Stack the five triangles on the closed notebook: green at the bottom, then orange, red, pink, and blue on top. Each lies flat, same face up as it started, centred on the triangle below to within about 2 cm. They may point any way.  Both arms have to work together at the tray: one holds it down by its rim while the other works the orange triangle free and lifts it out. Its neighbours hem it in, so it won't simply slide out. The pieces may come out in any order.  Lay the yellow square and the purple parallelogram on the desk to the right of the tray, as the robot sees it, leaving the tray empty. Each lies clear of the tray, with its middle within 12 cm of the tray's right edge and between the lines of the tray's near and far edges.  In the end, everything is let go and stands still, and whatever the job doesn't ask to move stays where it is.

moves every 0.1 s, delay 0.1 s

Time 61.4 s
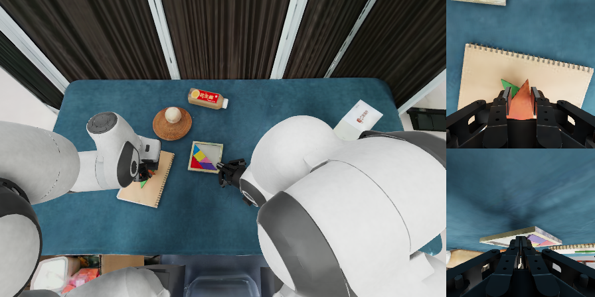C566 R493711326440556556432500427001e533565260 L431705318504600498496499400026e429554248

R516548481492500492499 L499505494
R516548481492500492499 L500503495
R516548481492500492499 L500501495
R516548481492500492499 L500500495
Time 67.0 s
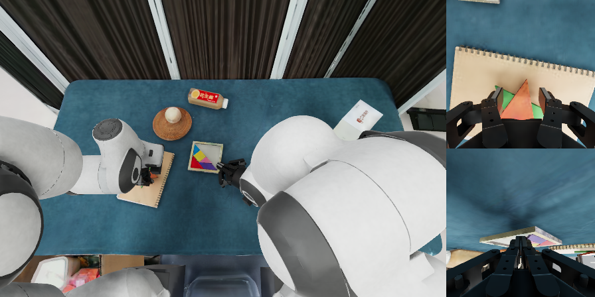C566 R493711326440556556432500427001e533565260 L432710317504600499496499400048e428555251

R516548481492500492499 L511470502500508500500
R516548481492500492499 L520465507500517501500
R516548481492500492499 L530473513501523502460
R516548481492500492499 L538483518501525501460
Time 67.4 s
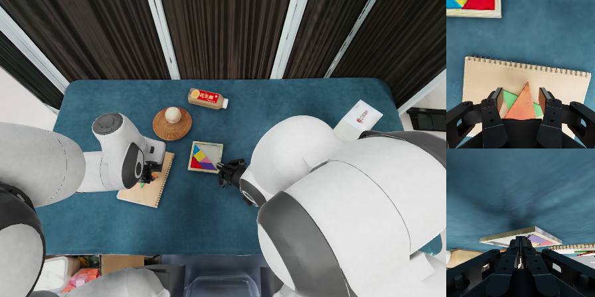C566 R493711326440556556432500427001e533565260 L436703318503600499488500401046e431553247

R516548481492500492499 L535492517500520501460
R516548481492500492499 L536498518499521501464
R516548481492500492499 L536502521499522501473
R516548481492500492499 L531504520498519500481
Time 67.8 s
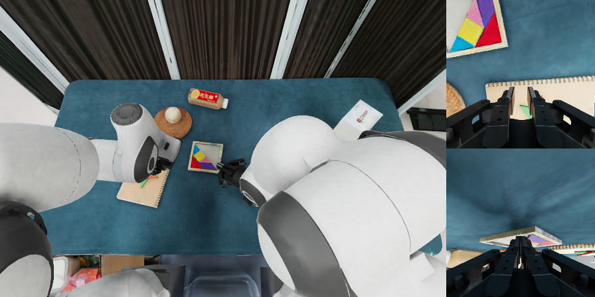C566 R493711326440556556432500427001e533565260 L448699323501600501465501406010e435553245

R516548481492500492499 L535505522498520500490
R516548481492500492499 L538506523498522500500
R516548481492500492499 L533506521498519500500
R516548481492500492499 L537507522498520500500
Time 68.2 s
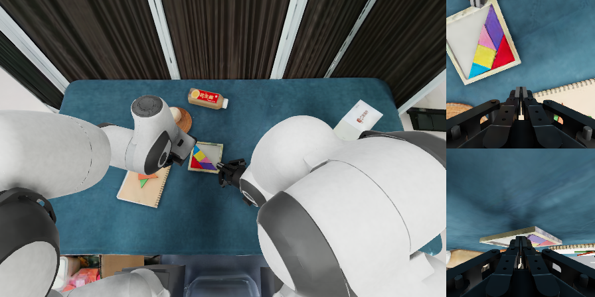C566 R493711326440556556432500427001e533565260 L458699329500600501448501415002e435554250

R516548481492500492499 L538508524498522500499
R516548481492500492499 L533508522498519500499
R516548481492500492499 L530516521498519500499
R516548481492500492499 L526522518498518500499
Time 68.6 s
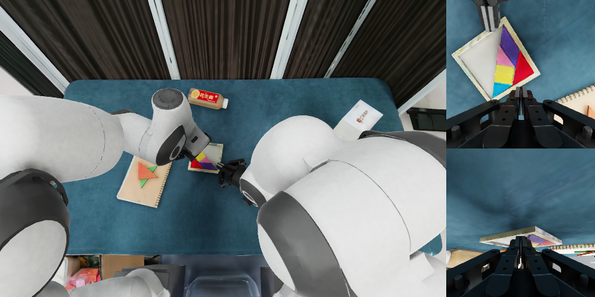C566 R493711326440556556432500427001e533565260 L469699334500600501433501425002e435557256

R516548481492500492499 L522525516498518501499
R516548481492500492499 L517524514498515501499
R516548481492500492499 L509524512499510500499
R516548481492500492499 L503523511499506500499
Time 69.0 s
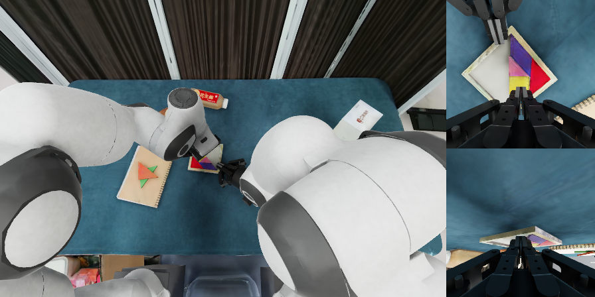C566 R493711326440556556432500427001e533565260 L475705336500600500424500436002e434560263

R516548481492500492499 L499521509499504500499
R516548481492500492499 L499519509
R516548481492500492499 L501517509
R516548481492500492499 L502515509
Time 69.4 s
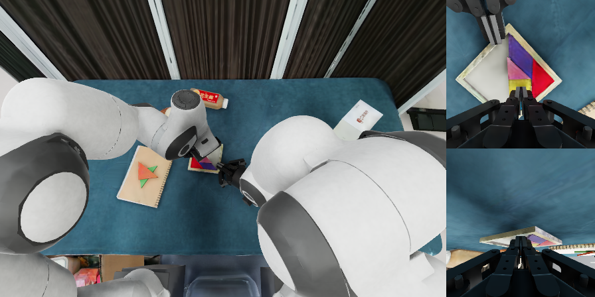C566 R493711326440556556432500427001e533565260 L474709336499600498422498437002e434563267

R516548481492500492499 L503515508
R516548481492500492499 L502515508
R516548481492500492499 L502513508
R516548481492500492499 L502510508
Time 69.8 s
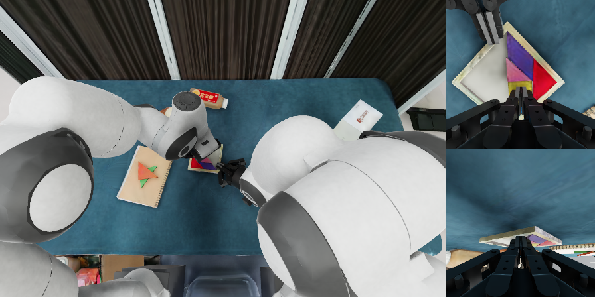C566 R493711326440556556432500427001e533565260 L474711336499600498421498438002e434564269

R516548481492500492499 L502508508
R516548481492500492499 L502506508
R516548481492500492499 L502505508
R516548481492500492499 L502505508
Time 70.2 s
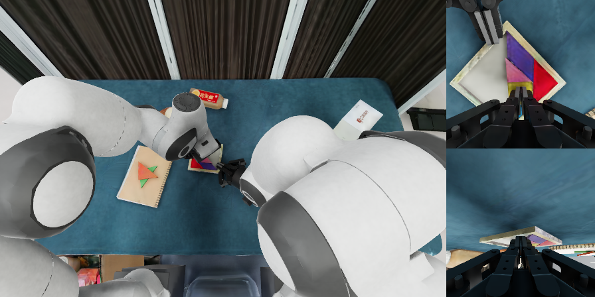C566 R493711326440556556432500427001e533565260 L474712336499600498421498438002e434565270

R516548481492500492499 L502505507
R516548481492500492499 L502505504
R516548481492500492499 L501503502
R516548481492500492499 L501502501
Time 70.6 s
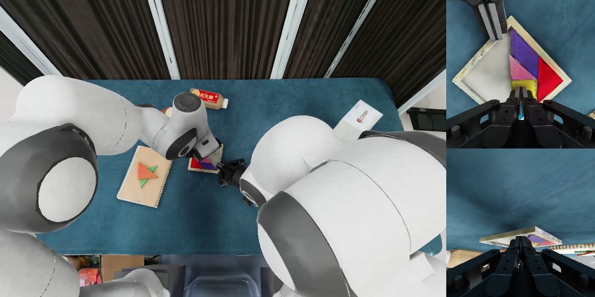C566 R493711326440556556432500427001e533565260 L475713338499600500421499438002e434566271

R516548481492500492499 L500502500
R516548481492500492499
R516548481492500492499
R516548481492500492499 L505502503
R516548481492500492499 L511502506
R516548481492500492499 L515502508
R516548481492500492499 L519503509
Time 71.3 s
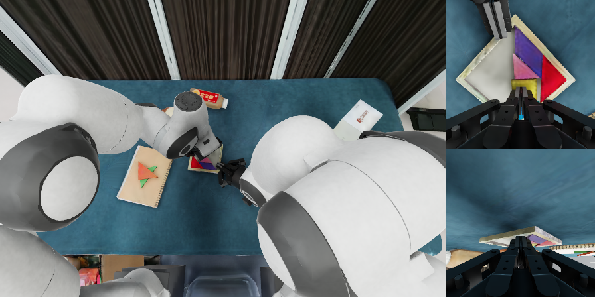C566 R493711326440556556432500427001e533565260 L476713340500600500421500438002e435566272

R516548481492500492499 L514503506
R516548481492500492499 L508503502
R516548481492500492499 L503491499
R516548481492500492499 L499479497
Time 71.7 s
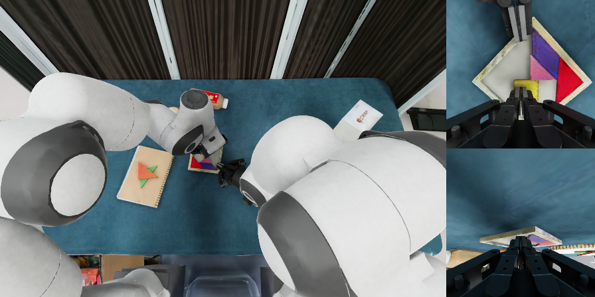C566 R493711326440556556432500427001e533565260 L480713342501600501421502438002e436567273

R516548481492500492499 L497481495498498501540
R516548481492500492499 L494484493498497501540
R516548481492500492499 L491488490498497502540
R516548481492500492499 L489491487497496502535
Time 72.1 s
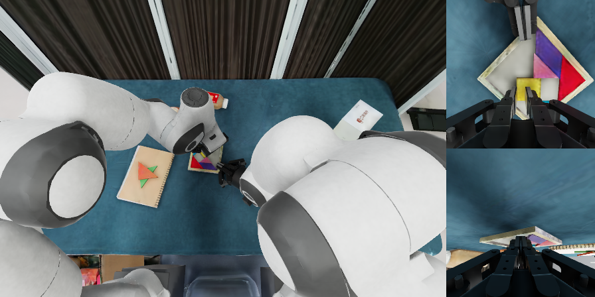C566 R493711326440556556432500427001e533565260 L480711343501600502422502437021e436567273

R516548481492500492499 L490492487497497502527
R516548481492500492499 L490491487498498502519
R516548481492500492499 L491491489498498501511
R516548481492500492499 L491490489
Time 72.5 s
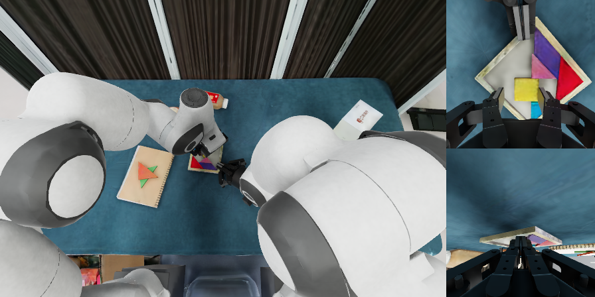C566 R493711326440556556432500427001e533565260 L480712342501600501423501436048e436567273

R516548481492500492499 L492490490
R516548481492500492499 L492489490
R516548481492500492499 L494490491
R516548481492500492499 L496491492
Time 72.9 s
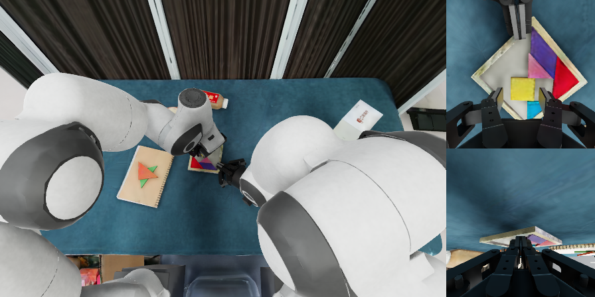C566 R493711326440556556432500427001e533565260 L478711341501600501425501434048e435566272

R516548481492500492499 L498493495
R516548481492500492499 L500497497
R516548481492500492499
R516548481492500492499 L501502501
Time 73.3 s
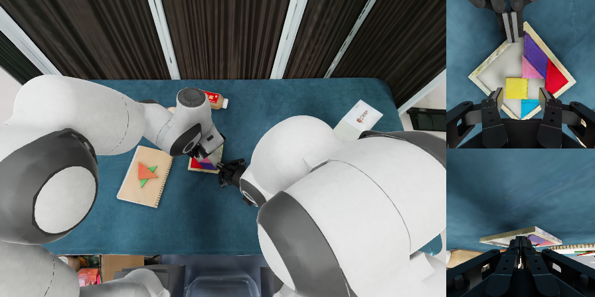C566 R493711326440556556432500427001e533565260 L478708339500600500424500435048e435564269

R516548481492500492499 L501503502
R516548481492500492499 L501503502
R516548481492500492499 L501503502
R516548481492500492499 L502503502
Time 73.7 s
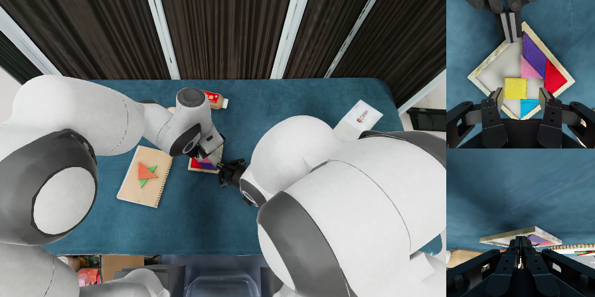C566 R493711326440556556432500427001e533565260 L477709339500600500424500435048e435564269

R516548481492500492499 L502503502
R516548481492500492499 L502503502
R516548481492500492499 L502502502
R516548481492500492499 L502502503
R516548481492500492499 L502501503
R516548481492500492499 L502500503
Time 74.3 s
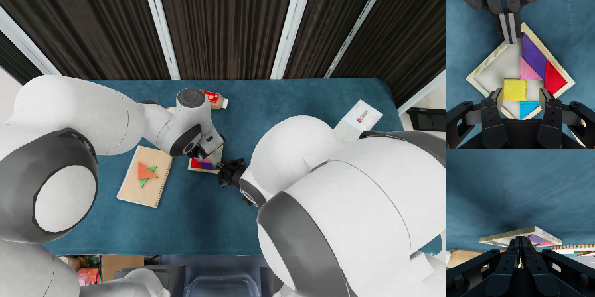C566 R493711326440556556432500427001e533565260 L478709339500600500424500435048e435565270

R516548481492500492499 L501500502
R516548481492500492499
R516548481492500492499
R516548481492500492499
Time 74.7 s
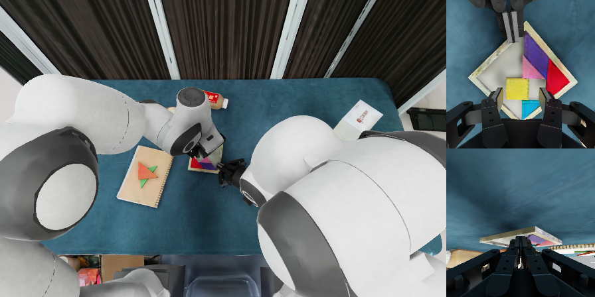C566 R493711326440556556432500427001e533565260 L478709340500600500424500435048e435565270

R516548481492500492499
R516548481492500492499 L502504501
R516548481492500492499 L503507501500501501500
R516548481492500492499 L504508502
R516548481492500492499 L503509502
R516548481492500492499 L501510503
R516548481492500492499 L499510503
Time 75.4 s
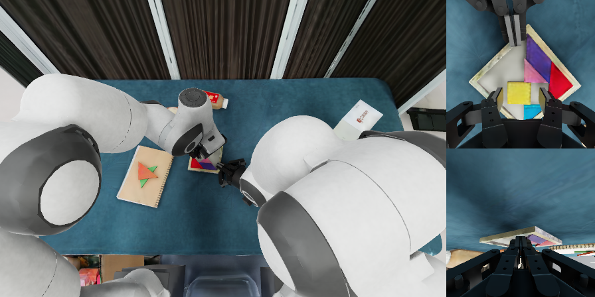C566 R493711326440556556432500427001e533565260 L479711339501600498424499436048e435566272

R516548481492500492499 L498509504
R516548481492500492499 L498508504
R516548481492500492499 L499506504
R516548481492500492499 L499505504
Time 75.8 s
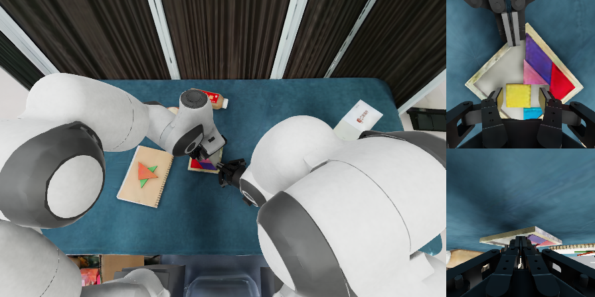C566 R493711326440556556432500427001e533565260 L479713339500600497423498436048e436567273

R516548481492500492499 L500503504
R516548481492500492499 L500502504
R516548481492500492499 L500502504
R516548481492500492499 L499502504
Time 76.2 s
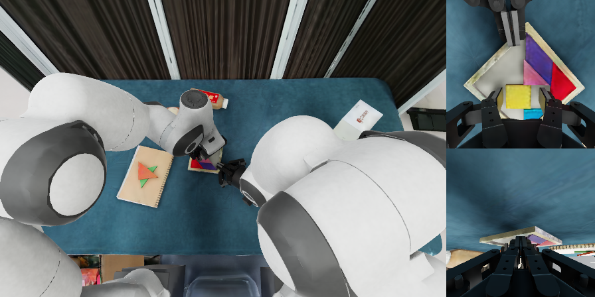C566 R493711326440556556432500427001e533565260 L479714339500600498423499436048e436568274

R516548481492500492499 L500502503
R516548481492500492499
R516548481492500492499
R516548481492500492499
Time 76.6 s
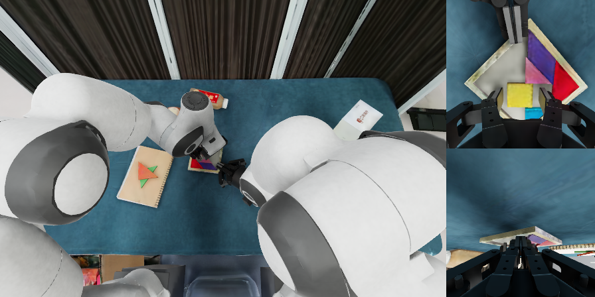C566 R493711326440556556432500427001e533565260 L479714340499600500423499436048e436568274

R516548481492500492499
R516548481492500492499
R516548481492500492499
R516548481492500492499
R516548481492500492499 L499499499500501499460
R516548481492500492499 L499499499500501499460
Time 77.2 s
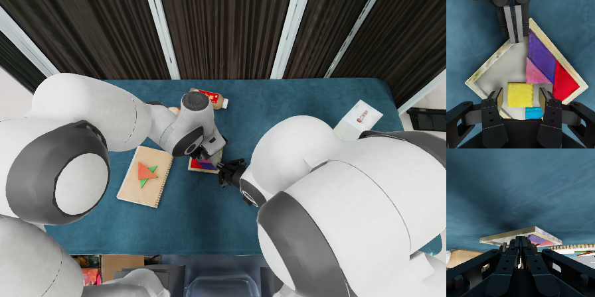C566 R493711326440556556432500427001e533565260 L479714340499600500424499436045e436568274

R516548481492500492499 L499499499500501500460
R516548481492500492499 L499500499500501500464
R516548481492500492499 L499500499500501500468
R516548481492500492499 L499500499500501500468
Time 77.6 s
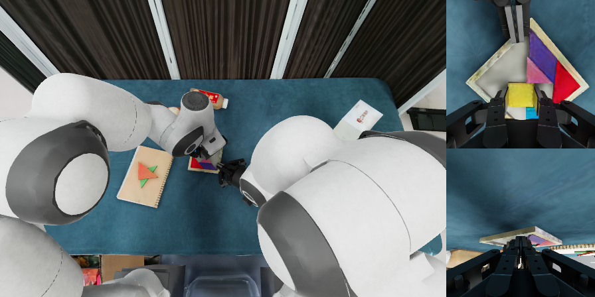C566 R493711326440556556432500427001e533565260 L479714340499600500423500436032e436568274

R516548481492500492499 L499500499500501500468
R516548481492500492499
R516548481492500492499
R516548481492500492499
R516548481492500492499
